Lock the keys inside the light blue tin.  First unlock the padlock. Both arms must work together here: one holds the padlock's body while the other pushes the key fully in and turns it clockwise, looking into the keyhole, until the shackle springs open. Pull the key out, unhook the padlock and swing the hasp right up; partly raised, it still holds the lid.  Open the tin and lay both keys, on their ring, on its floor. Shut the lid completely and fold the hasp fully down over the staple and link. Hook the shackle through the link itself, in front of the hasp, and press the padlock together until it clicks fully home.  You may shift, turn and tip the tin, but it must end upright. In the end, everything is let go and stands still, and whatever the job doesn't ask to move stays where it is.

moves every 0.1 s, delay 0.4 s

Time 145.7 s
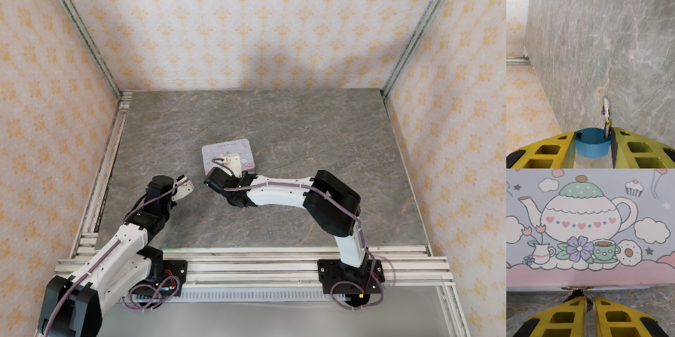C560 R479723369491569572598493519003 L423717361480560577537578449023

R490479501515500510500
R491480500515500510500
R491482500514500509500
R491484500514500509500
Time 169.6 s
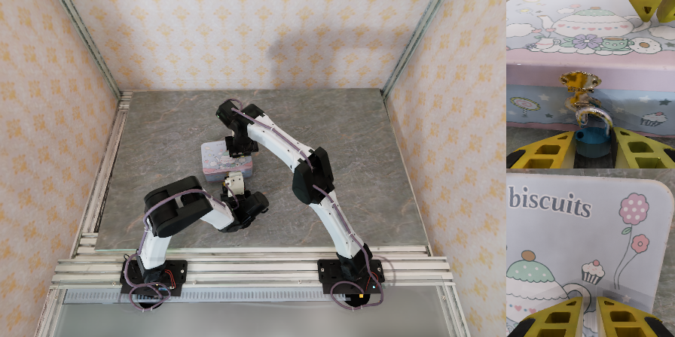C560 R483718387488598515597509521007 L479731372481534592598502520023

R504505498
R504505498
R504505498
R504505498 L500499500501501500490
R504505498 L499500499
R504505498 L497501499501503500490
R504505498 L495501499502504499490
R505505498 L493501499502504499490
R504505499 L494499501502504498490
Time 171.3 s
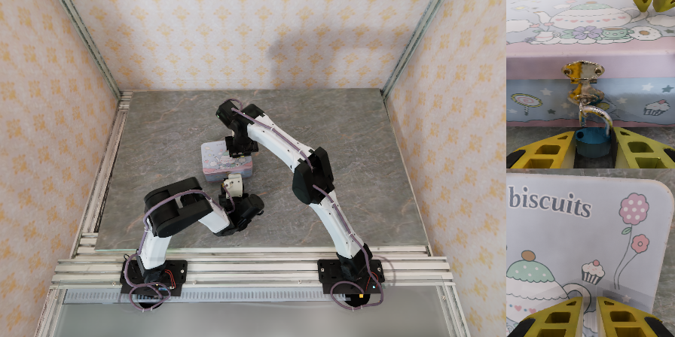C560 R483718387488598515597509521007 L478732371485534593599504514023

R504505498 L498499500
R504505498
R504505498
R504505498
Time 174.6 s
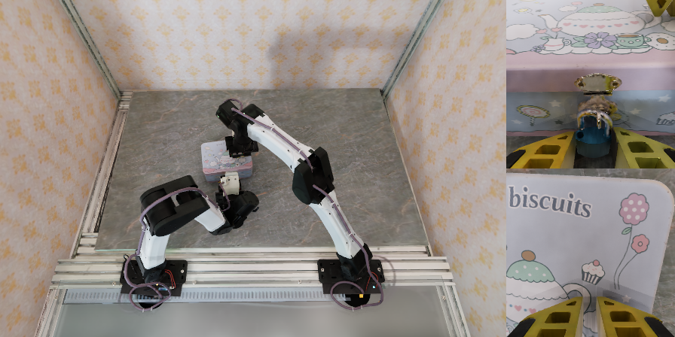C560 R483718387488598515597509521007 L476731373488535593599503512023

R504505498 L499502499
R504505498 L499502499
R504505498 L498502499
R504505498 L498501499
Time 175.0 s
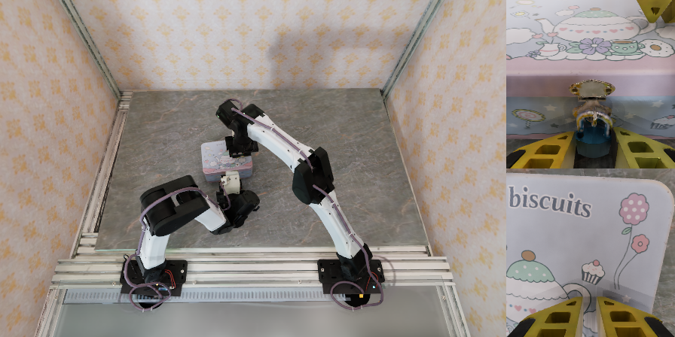C560 R483718387488598515597509521007 L477731374488534593599502512023

R505505498 L499501499
R505505498
R504505498
R504505498
R504505498
R504505498
R504505498
R504505498
R504505498
R504505498
R504505498 L498500501501501501490
R504505498 L498500501500503501490
R504505498 L499500501500505501490
R504505498 L497501501500506501490
R504505498 L497502501499505501490
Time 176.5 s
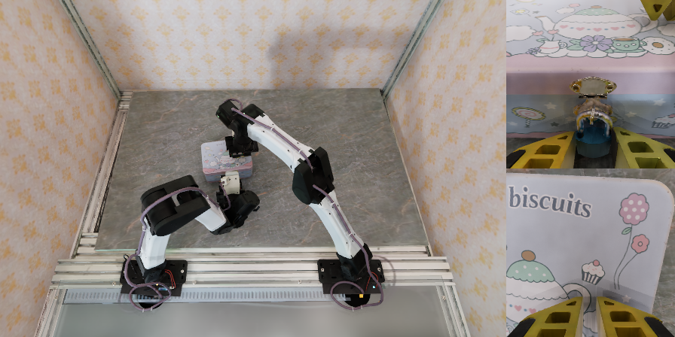C560 R483718387488598515597509521007 L477731374488535593599502512023

R504505498 L500502501499505500490
R504505498 L502502500498504500490
R504505498 L502503499499504500490
R504505498 L502503499499504500490
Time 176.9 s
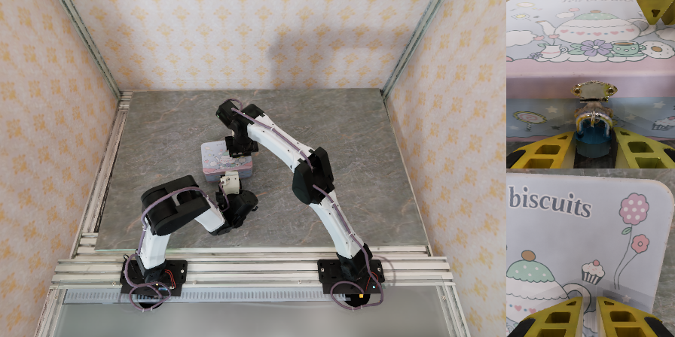C560 R483718387488598515597509521007 L476730374489533594599502511023

R504505498 L501502499499503500490
R504505498 L501502500
R504505498
R504505498 L499502500
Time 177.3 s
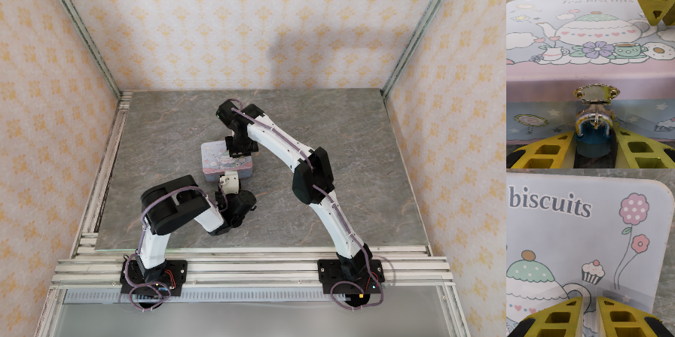C560 R483718387488598515597509521007 L476730374490533594600502510023

R504505498 L499502499
R504505498
R504505498
R505505499
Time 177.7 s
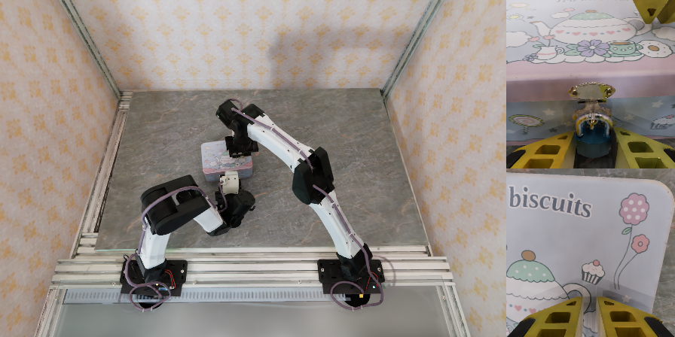C560 R483718387488598515597509521007 L477731374492533594600502507023

R505505498
R504505498
R504505498
R504505498 L500501498
R504505498 L500502497501498500490
R504505498 L500502497
R504505498 L499502498502497500490
R504505498 L499501498502497501490
R504505498 L498501498502497501490
R504505498 L498501498
R504505498 L498501498
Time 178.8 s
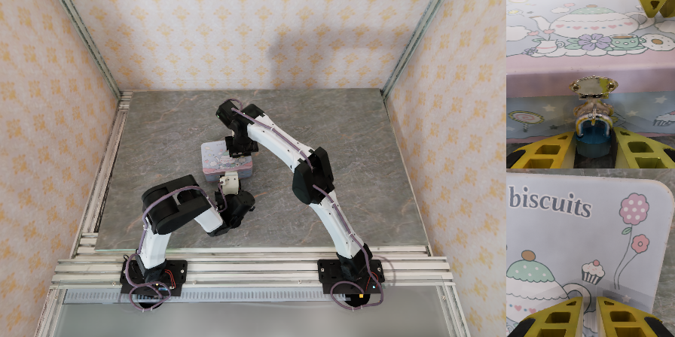C560 R483718387488598515597509521007 L476732374492534594600502507023

R504505498 L498501498
R504505498 L498501498
R504505498 L499501499
R504505498 L499501499
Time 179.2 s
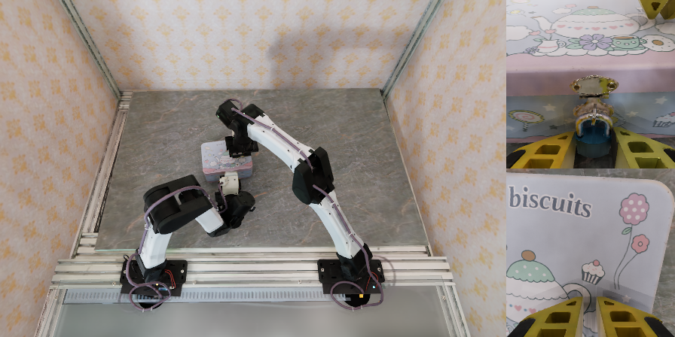C560 R483718387488598515597509521007 L476732374492533594600501508023

R504505498
R504505498
R504505498
R504505498
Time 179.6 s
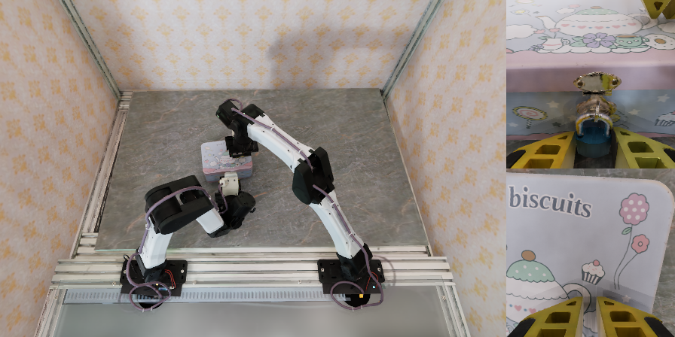C560 R483718387488598515597509521007 L476732374490531594600501510023

R504505498
R504505498
R504505498
R504505498
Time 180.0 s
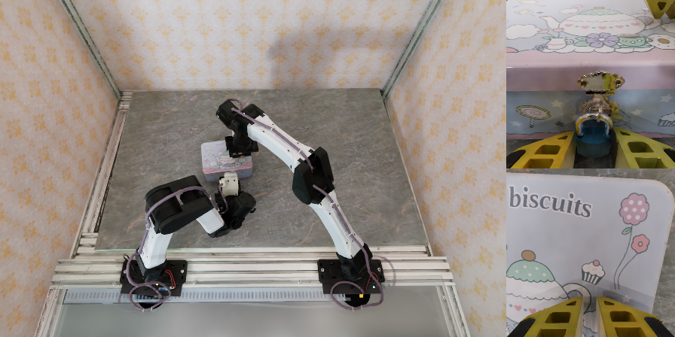C560 R483718387488598515597509521007 L476732374489531594599502511023

R504505498
R504505498 L502500500
R504505498 L502499500
R504505498 L502499499
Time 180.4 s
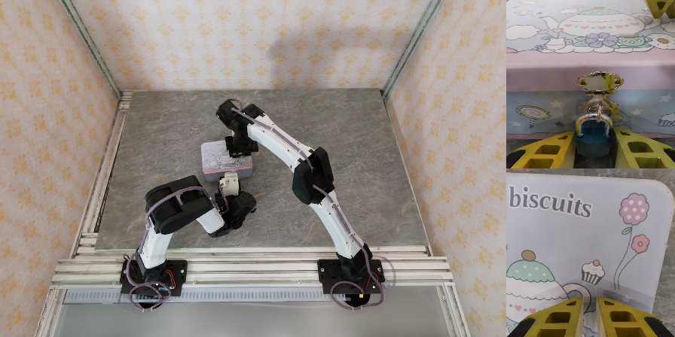C560 R483718387488598515597509521007 L476732374489531594599503511023

R504505498 L503499499
R504505498 L503500499
R505505498 L503501499
R505505498 L503501499
R504505498 L503501499
R504505498 L503501499
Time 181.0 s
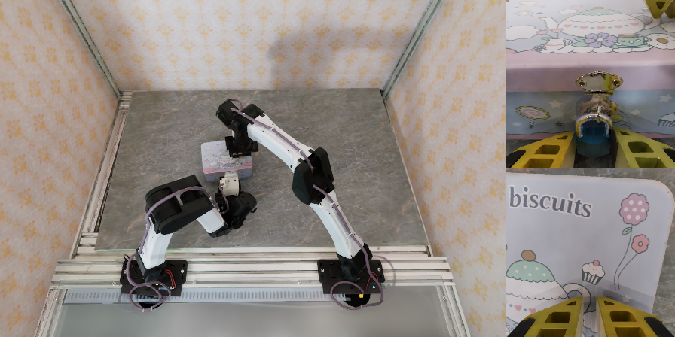C560 R483718387488598515597509521007 L476732374488531594599503511023

R504505498 L503501499
R504505498 L503501499
R504505498 L503501499
R504505498 L503501499
R504505498 L502501499
R504505498 L502501499
R504505498
R504505498
R504505498
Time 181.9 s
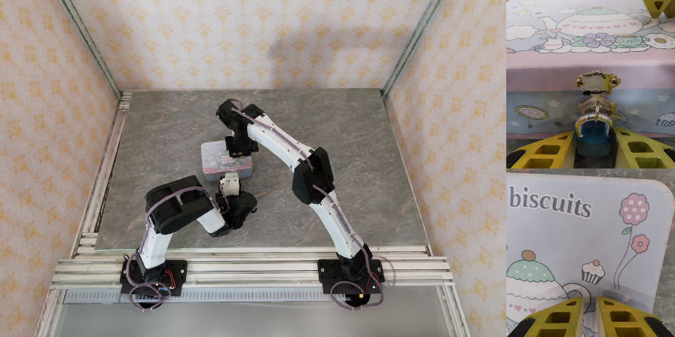C560 R483718387488598515597509521007 L476732374489531594599503511023

R504505498
R504505498
R504505498
R504505498
R504505498
R504505498
R504505498 L501500499
R504505499
R504505498
R504505498
R504505498
R504505498
R504505498
R504505498
R504505498
R504505499
R504505499
R504505499
R504505498
R503505498
R504505498
R504505498
R504505498
R503503499500500499500
R501500500
R501496500
R500492500501500499500
R500488501
R500484501
R503479501502499500500
R505475501503499501500
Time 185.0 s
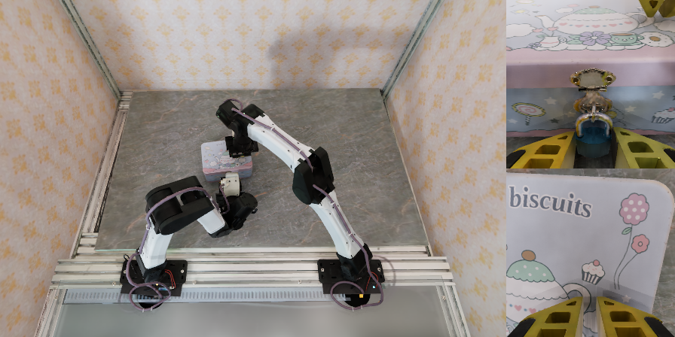C560 R483718387488598515597509521007 L477732373489531594599502511023

R516474499507494505506
R526469498512488509506
R530462499517484515510
R500500500500500500507
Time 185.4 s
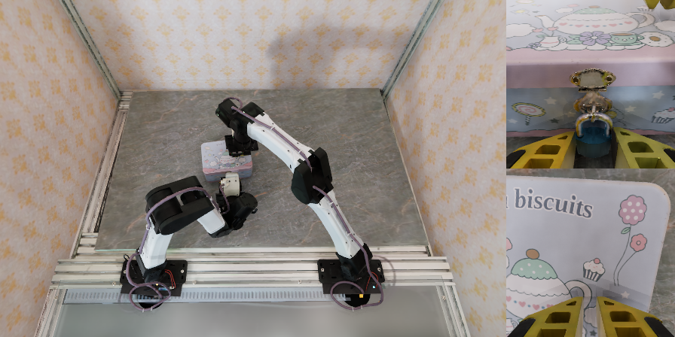C560 R484716387488598515597508521007 L477732373489531594599502511023

R500500500500500500500
R488505510
R500506499
R501501497
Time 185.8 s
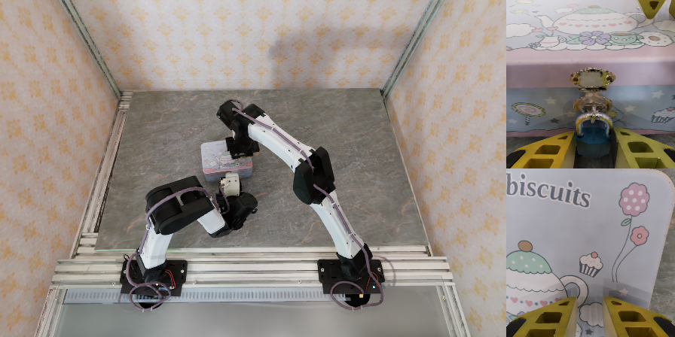C560 R486717385488598513597508525017 L477732373489531594599502511023

R501501497
R501500497
R501494498500501499500
R501488498501501500500
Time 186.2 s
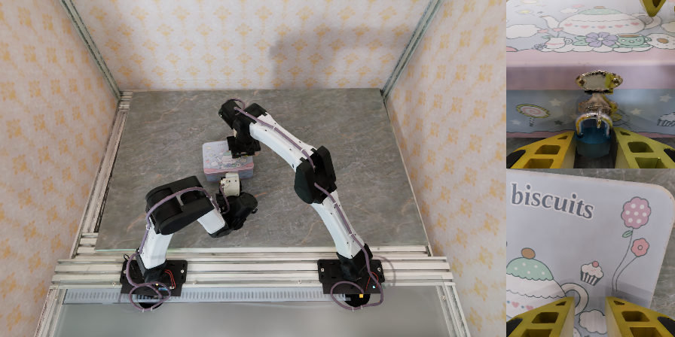C560 R485717387487598514597509524018 L477732373489531594599502511023

R501482498502501501500
R500476498503501502500
R500470498504501503500
R500465498505501504500
R501459498506501505500
R501453498507501506500
R500454498507501506500
R500457499507501506500
R500464499506501505500
R500468498505501504500
R500470498505501504500
R500470498505501504500
R500472499505501504500
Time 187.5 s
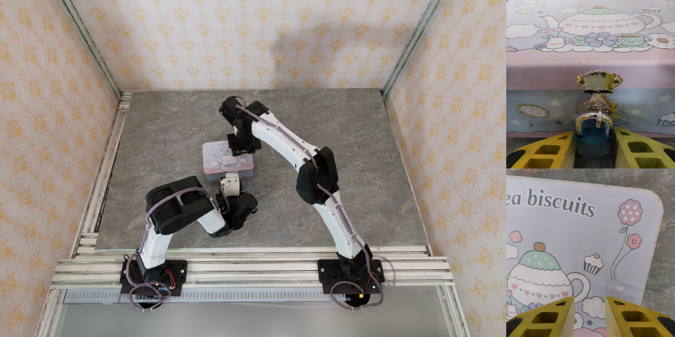C560 R485713387485598516596511525018 L477732373489531594599502510023

R500480499503501502500
R500492499
hold
R499502502
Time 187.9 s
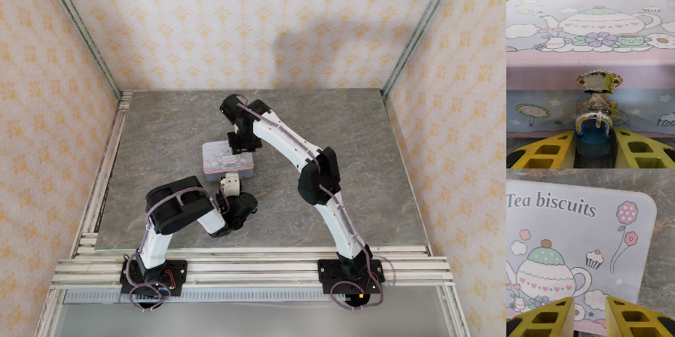C560 R485709387483597518596512525018 L477732373489531594599502510023

R499502504
R499503504
R499506503
R499507502
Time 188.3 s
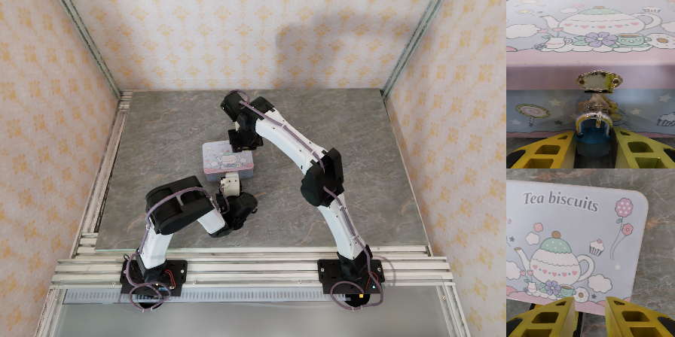C560 R486705386482597519596513524018 L477732373489531594599502510023

R500507502
R500509501
R500508501
R500505500
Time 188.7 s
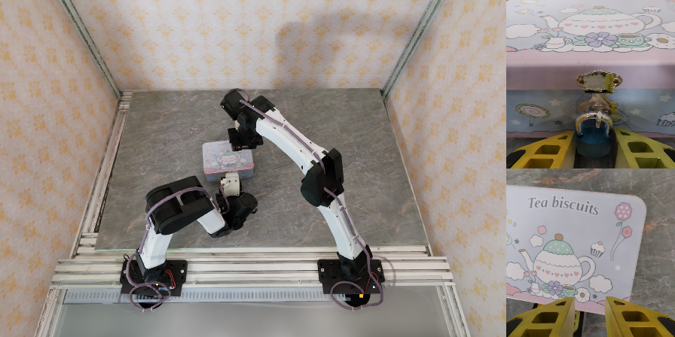C560 R485703386482596520596513524018 L477732373489531594599502510023

hold
hold
hold
R504497499503498502500
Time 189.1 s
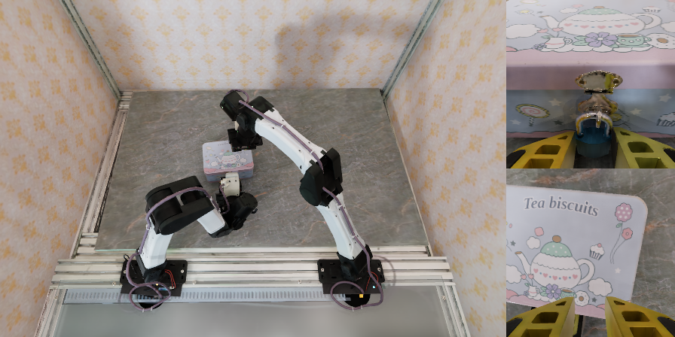C560 R485705386483597520596512524018 L477732373489531594599502510023

R508495498505495504500
R512490498507493506505
R509474503511491511505 L500499500
R506464508514491514506
R507465508514490515500
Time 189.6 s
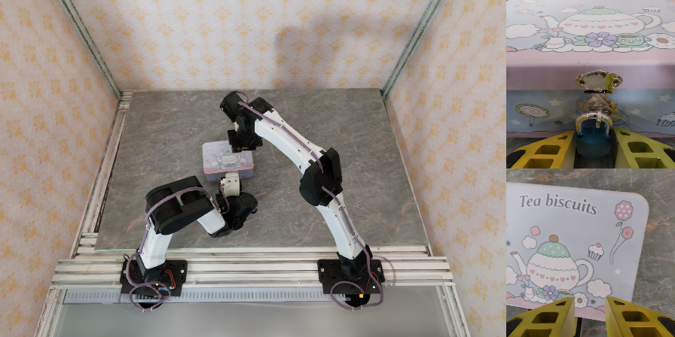C560 R486708385484597518596511524018 L477732373489531594599502510023

R508472506513489514505
R507476504512489514500
R506478503512488514500 L500498500
R506477503512488514500
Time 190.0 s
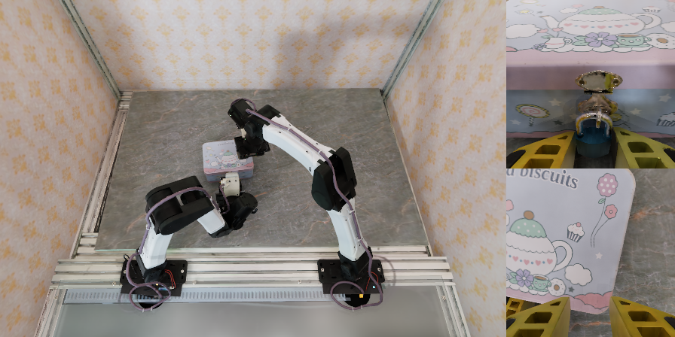C560 R492709383482596520595511530025 L477732373489531594599502510023

R506476502513488514505 L500499499
R506476503513488515505
R512478500515485516508
R517479499517482518506 L500499499
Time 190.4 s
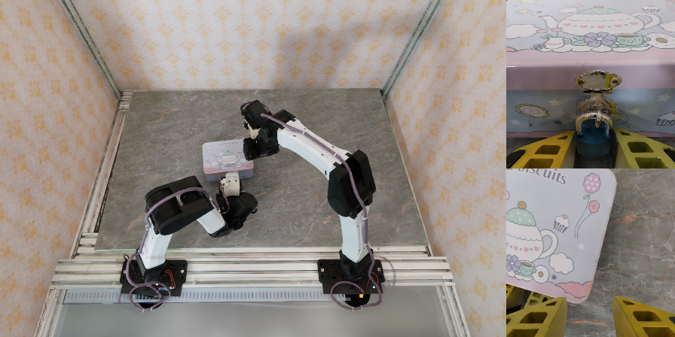C560 R497708382475594525592514537029 L477732373490532594599503510023

R521482496520480520510 L501499499
R519481497522478521507
R514483496524476522509
R510484496525475522506
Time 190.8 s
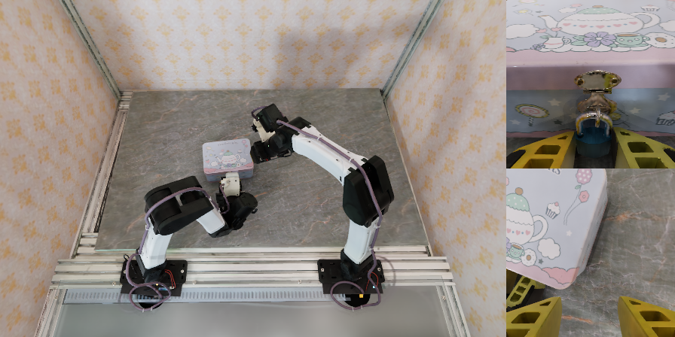C560 R504708380467590528587518546037 L477732373490532594599503510023

R507487494526474522509
R505487493526474522507 L501499500
R501488492527473522510
R498489491528473522507 L500500501
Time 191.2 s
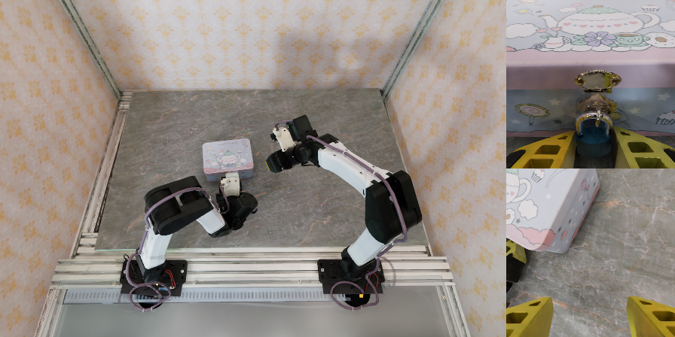C560 R516711376452582531577523559049 L477732373490532594599503510023

R494490490529473522509
R492491488529474522506
R489493489529474522509
R488497489527475521507
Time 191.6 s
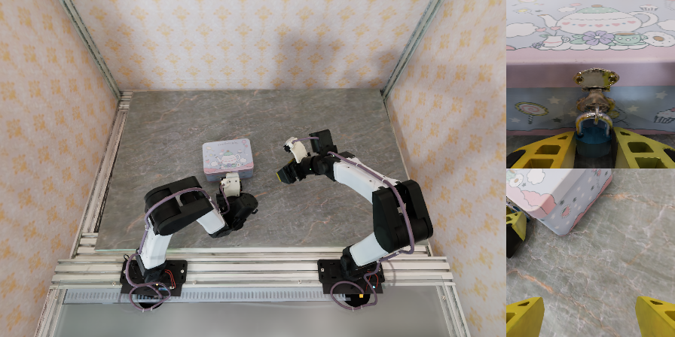C560 R523717372436570531563524574062 L477732373490532594599502510023

R489495492523480517500 L500501501
R488491493521483515506
R488487494519486513505
R490491493516488511500
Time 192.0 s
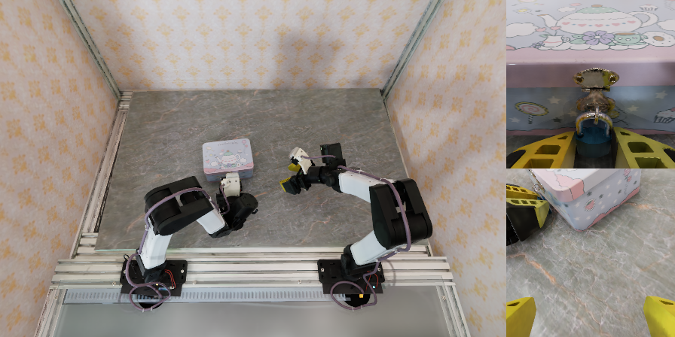C560 R523722369421554528544519588073 L477732373490532594599503510023

R491493491513489510500
R492494491512490509500
R492494491511490509500
R492495490510491509500
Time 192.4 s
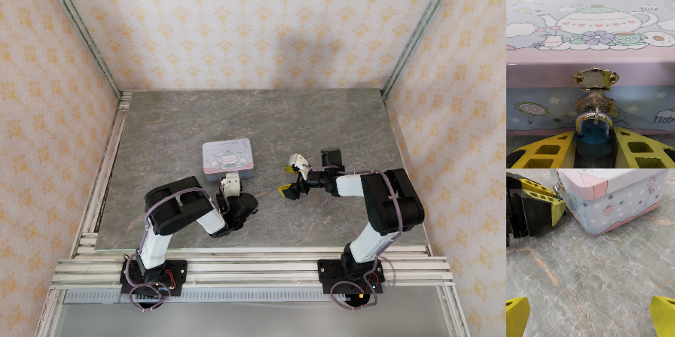C560 R521725367413544524532512594080 L477732373490532594599503510023

R493494490510491508500
R494492490509492507500
R495489491508492507500
R495489491507493506500
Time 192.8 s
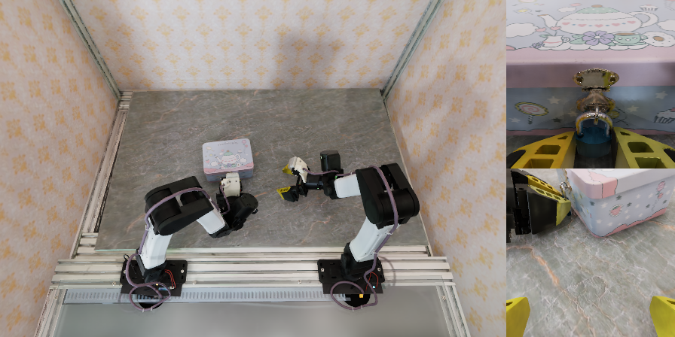C560 R520727367411539523528508596080 L477732373490532594599503510023

R496490490506493506500
R496490491505494505500
R496491490505494505500
R497492492504495505500
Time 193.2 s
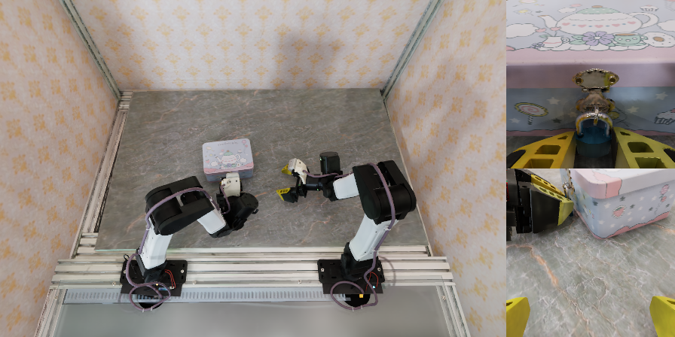C560 R520728367410537523526505596080 L477732373489532594599503510023

R497493494503496504500
R498494497502497502500
R499497499
hold
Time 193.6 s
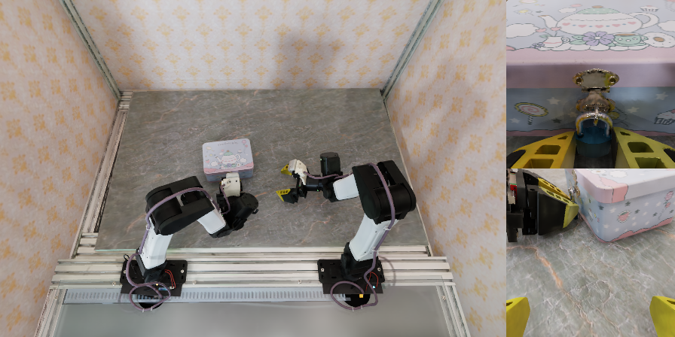C560 R519727366408534521524504597080 L477732373489531594599503511023

hold
hold
L500501500500501500526
L500501500500501500526
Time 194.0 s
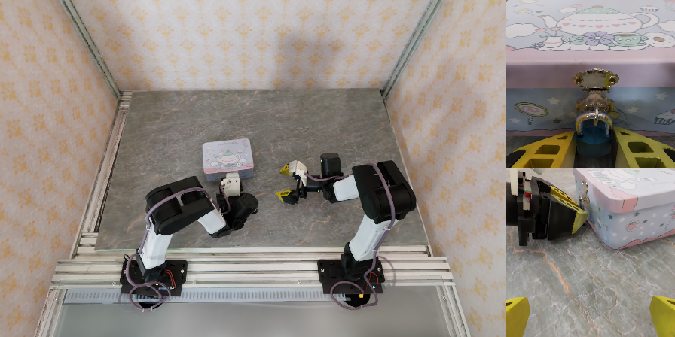C560 R518726365407531519520502598080 L477732373489531594599503511023

L500500500500501500518
L501497500
R500499502 L501496500
R500498502 L500496500
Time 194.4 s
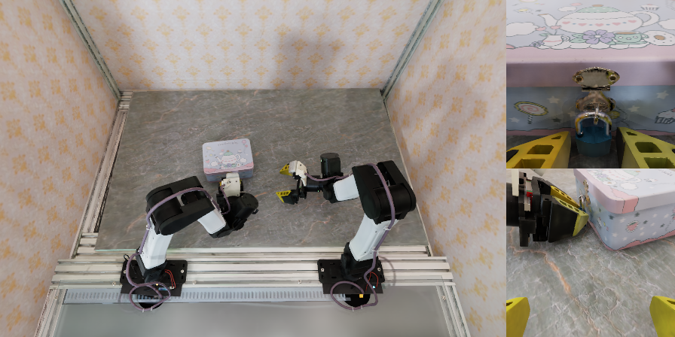C560 R518726365407531519520502598080 L477732373489532594599503510039

R500498503 L500497500
R500497503 L500497500
R500498503 L500497500
R500499502 L499497500
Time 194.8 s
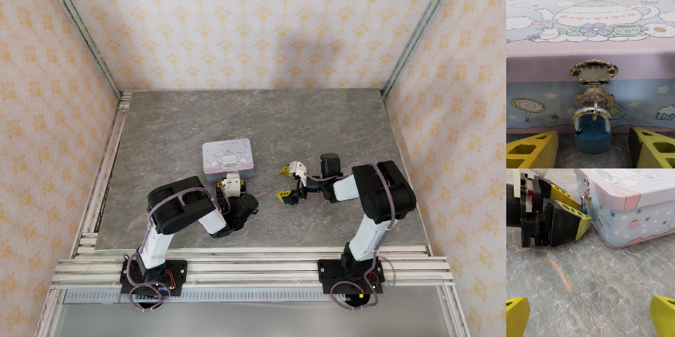C560 R518727364407532518520503598080 L477733373490532594599504510048

L500498500
L500497500
L501497501
L501497501
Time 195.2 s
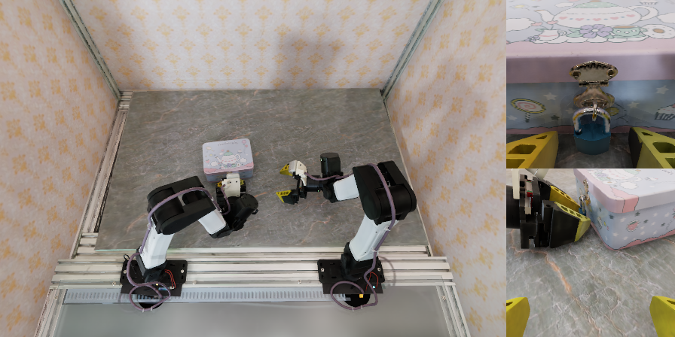C560 R518726365407531518520503598080 L477733373490532594599504510048

L501497501
L501497501
L501497501
L501498501
L500499500
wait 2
L501497497493499498500
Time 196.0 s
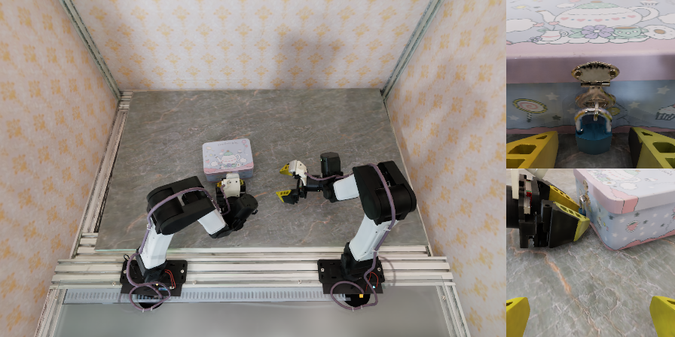C560 R518726365407531518520502598080 L477732373490532594599503510048

L501495493485499497500
L501495492478499497500
L501500492474499498500
L496511490470500502500
L489518488467499504500
L488517488466499504495
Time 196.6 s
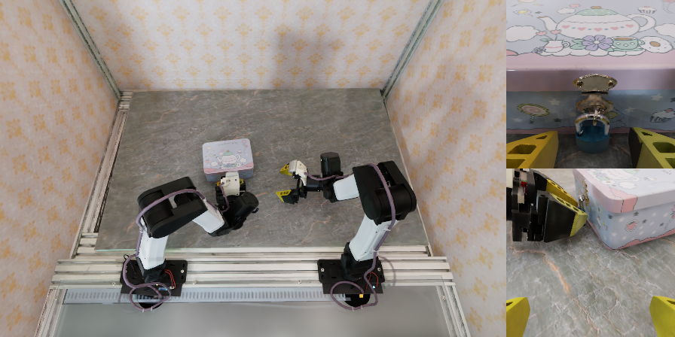C560 R518726365407532519521502598080 L478729372492537593600500509048

L490512488466499502495
L492508488467499501500
L491507487467499501500
L491507487467500501500
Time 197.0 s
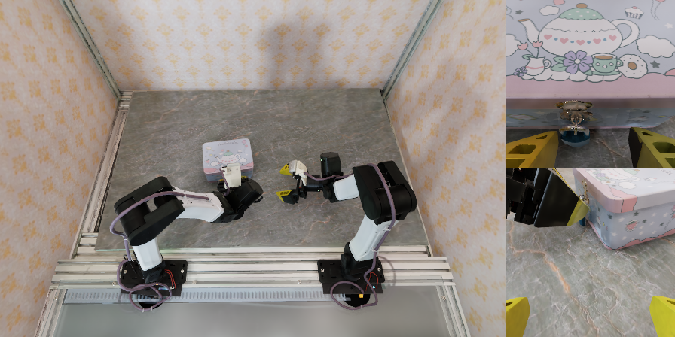C560 R518726365407532519521502598080 L480727372495558582600497508048

L491507487467500501500
L492509487466500501500
L492513487465501502500
L491518485471502505500
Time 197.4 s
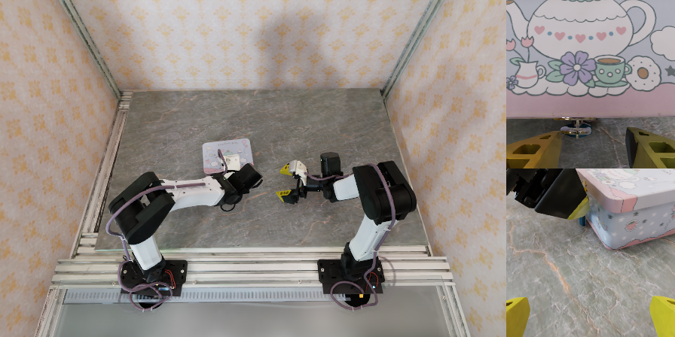C560 R518726365407532519521502598080 L480727372497578563600496509044

L490521482479502506500
L490519481485502507500
L492515486489501506500
L492514489491501506500
